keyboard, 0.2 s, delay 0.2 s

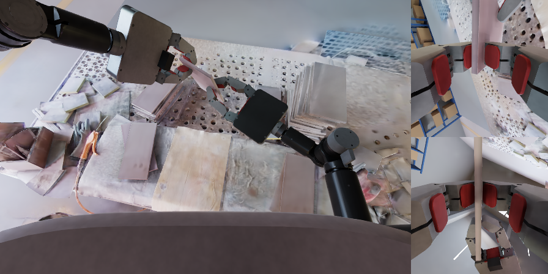R 13 525 486, -75 1 66, -60 41 -69, 10. L -52 439 494, 48 69 55, -46 73 -51, 13. Base. Camera 805, -1 88 47, 100 1 0

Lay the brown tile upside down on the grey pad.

R> a1 f2 x1 L> x1
